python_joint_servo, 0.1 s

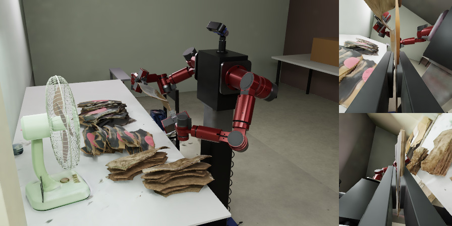R joints 146 -58 38 65 -36 67 -19, 425 -215 403, 2 100 -1, 39 -2 -92, 3. L joints -116 -66 142 -91 -130 53 72, 351 94 298, -16 -98 7, -92 17 36, 3. Camera 944 1679 924, -32 -88 -34, -94 34 0
right.servo_j([2.547, -1.013, 0.671, 1.131, -0.621, 1.163, -0.335])
right.gripper.move(0.003)
left.servo_j([-2.023, -1.152, 2.471, -1.590, -2.269, 0.925, 1.258])
left.gripper.move(0.003)

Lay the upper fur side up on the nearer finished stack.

right.servo_j([2.558, -1.033, 0.690, 1.113, -0.649, 1.179, -0.469])
right.gripper.move(0.000)
left.servo_j([-2.017, -1.150, 2.475, -1.568, -2.303, 0.932, 1.205])
left.gripper.move(0.000)
